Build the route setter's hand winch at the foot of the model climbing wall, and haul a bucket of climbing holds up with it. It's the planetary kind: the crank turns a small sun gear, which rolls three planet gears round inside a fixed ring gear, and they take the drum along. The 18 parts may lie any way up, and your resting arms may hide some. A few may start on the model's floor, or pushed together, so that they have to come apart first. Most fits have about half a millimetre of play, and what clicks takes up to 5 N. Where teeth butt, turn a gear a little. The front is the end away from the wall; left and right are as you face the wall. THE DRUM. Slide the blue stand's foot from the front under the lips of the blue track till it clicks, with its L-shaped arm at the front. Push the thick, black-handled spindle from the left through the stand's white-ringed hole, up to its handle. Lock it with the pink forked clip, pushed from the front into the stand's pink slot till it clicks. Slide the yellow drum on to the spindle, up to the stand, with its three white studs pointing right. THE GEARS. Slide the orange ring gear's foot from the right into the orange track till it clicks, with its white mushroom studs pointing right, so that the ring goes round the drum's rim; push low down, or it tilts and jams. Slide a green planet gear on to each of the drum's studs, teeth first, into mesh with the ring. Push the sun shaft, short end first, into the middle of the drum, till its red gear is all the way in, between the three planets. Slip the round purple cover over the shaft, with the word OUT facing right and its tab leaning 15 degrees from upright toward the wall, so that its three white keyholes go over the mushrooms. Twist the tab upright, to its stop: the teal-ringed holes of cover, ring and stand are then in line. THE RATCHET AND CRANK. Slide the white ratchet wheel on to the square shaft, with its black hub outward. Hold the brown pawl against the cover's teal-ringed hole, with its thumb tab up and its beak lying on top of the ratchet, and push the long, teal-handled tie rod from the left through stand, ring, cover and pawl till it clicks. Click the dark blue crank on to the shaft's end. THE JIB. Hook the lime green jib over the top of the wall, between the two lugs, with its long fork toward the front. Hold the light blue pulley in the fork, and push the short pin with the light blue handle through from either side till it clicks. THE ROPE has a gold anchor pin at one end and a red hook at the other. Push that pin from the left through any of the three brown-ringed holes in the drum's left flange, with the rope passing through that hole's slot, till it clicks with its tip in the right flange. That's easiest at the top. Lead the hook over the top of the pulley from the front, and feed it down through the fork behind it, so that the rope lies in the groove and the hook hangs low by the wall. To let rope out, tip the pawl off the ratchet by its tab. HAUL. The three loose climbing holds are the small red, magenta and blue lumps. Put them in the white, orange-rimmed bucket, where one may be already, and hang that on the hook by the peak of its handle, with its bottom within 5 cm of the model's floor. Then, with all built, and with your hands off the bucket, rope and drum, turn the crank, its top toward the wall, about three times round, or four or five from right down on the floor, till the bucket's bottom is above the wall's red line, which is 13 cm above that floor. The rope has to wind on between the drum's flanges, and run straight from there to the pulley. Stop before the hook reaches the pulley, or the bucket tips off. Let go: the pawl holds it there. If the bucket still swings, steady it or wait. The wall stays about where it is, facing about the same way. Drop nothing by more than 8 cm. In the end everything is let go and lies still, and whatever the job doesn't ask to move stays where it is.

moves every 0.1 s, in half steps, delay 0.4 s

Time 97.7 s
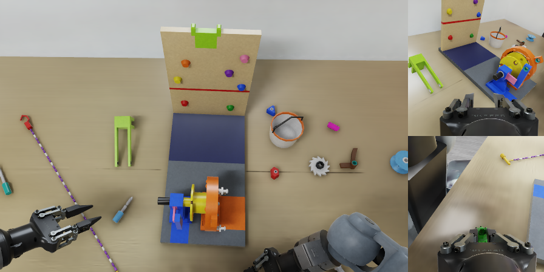C563 R526722264432570478468499595015e637646215 L446686297567556548567480429036e371587193

R502452500
R498434500
R494432498
R496458498
R498484500
R498496498e496508496
R498496498
R496498498
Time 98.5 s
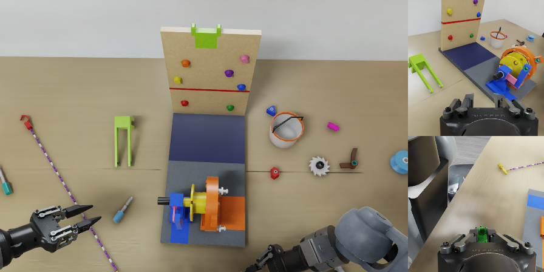C563 R527711264432570478469499595015e639642216 L446686297567556548567480429036e371587193

R498498496
hold
hold
hold
hold
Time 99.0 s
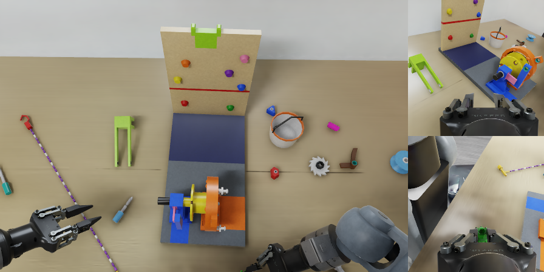C563 R527710264432570478468499595015e639641215 L446686297567556548567480429036e371587193

hold
R521478515485514511490
R544454529471530522490
R561462548463540524490
R553468549456542525490
R543474549454542527490
R537476550456542527490
R529480548456542527490
R521484547456542529490
R513490547456544529490
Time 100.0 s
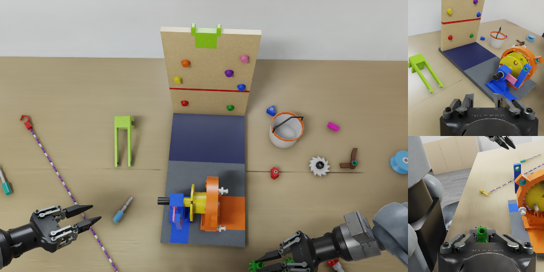C563 R536696273411542484496529596015e642634210 L446686297567556548567480429036e371587193

R509492545454544529490
R501494542454542529490e482532459
R495498542456540529490e477538453
R486500541456540531490
R478502541456540531490
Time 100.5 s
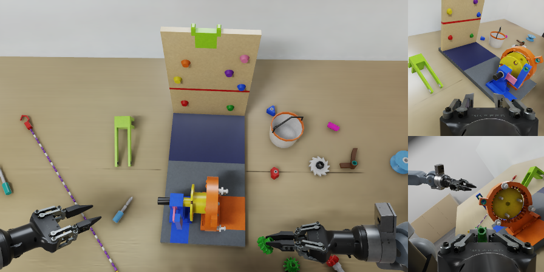C563 R539690285401515507515563576015e640636205 L446686297567556548567480429036e371587193

R470504536456540531490
R464506536458540530490
R458508530464534526490
R456510525470528524490
R459514524475524521490
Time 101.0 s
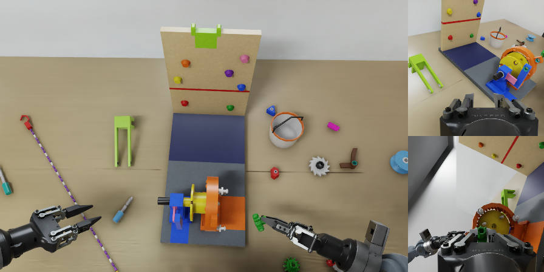C563 R537690297410497543515592537015e634645193 L446686297567556548567480429036e371587193

R459514522475522519490
R475506511485512511490e461530476
R490498499e483512487
hold
hold
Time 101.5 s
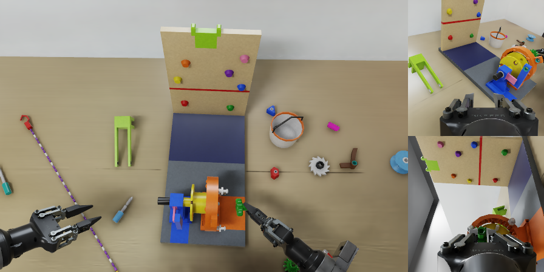C563 R527693305427496568500600505015e623657183 L446686297567556548567480429036e371587193

hold
R492504502500502494490
R484504503499504488490
R474498500500502494490
R470494500
R482498501
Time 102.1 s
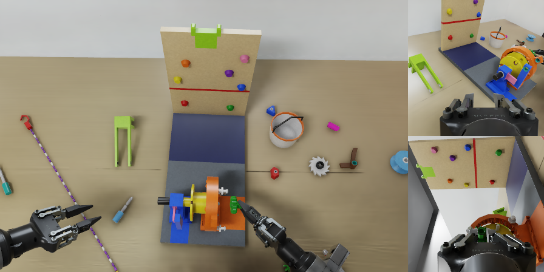C563 R525694306429497571497600501015e619660180 L446686297567556548567480429036e371587193

R494498502
hold
hold
hold
hold
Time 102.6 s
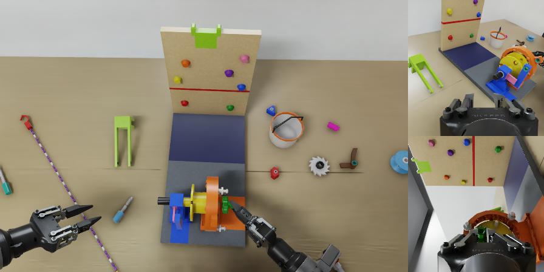C563 R520694306430500571501600501015e617662180 L446686297567556548567480429036e371587193

R498498504
R498496504
R494498504
R490498501
R488498499
R488498499
R488498499
R488498499
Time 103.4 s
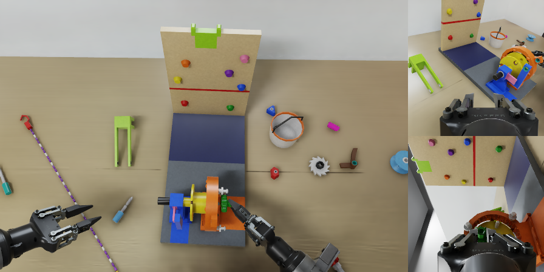C563 R519694307430500571501600501015e616663180 L446686297567556548567480429036e371587193

R488500499
R492500500
R492500500
R490500501
R486500501
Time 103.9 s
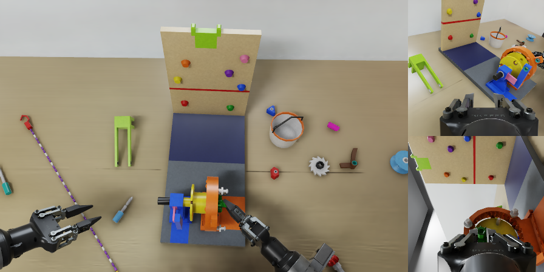C563 R516694307430500571501600501015e615664181 L446686297567556548567480429036e371587193

R490500499
R490500499
R488500499
R484500499
R488500499
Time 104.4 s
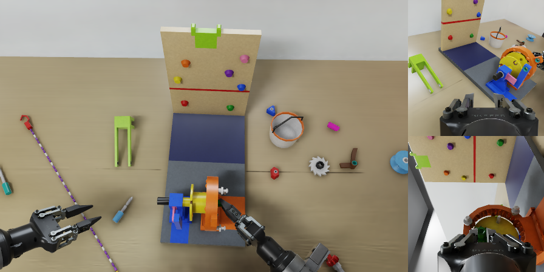C563 R514694307430500572501600501015e614666181 L446686297567556548567480429036e371587193

R500500500
hold
hold
hold
hold
